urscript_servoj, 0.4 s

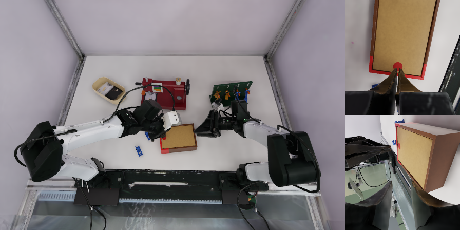R joints 8 78 26 -2 -63 34, 194 -121 107, 15 91 -38, 5 -39 -92, 27. L joints -50 79 46 -20 16 19, 183 33 98, 17 -62 -77, -96 -26 0, 0. Camera -147 -22 874, 48 2 -88, 2 -100 -1
servoj([0.1426, 1.3542, 0.4456, -0.0294, -1.0917, 0.5962]) # right
rq_move(171) # right
servoj([-0.8811, 1.3852, 0.8111, -0.3540, 0.2711, 0.3401]) # left
rq_move(255) # left

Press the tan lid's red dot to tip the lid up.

rq_move(169) # right
servoj([-0.8804, 1.4312, 0.7434, -0.2373, 0.2728, 0.3444]) # left
